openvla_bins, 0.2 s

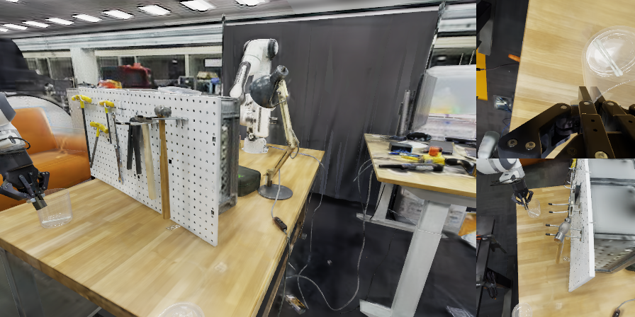R -579 134 685, 36 91 20, 18 -28 94, 6. Camera 433, 3 -96 -29

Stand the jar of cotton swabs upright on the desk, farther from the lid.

128 128 128 128 128 128 0
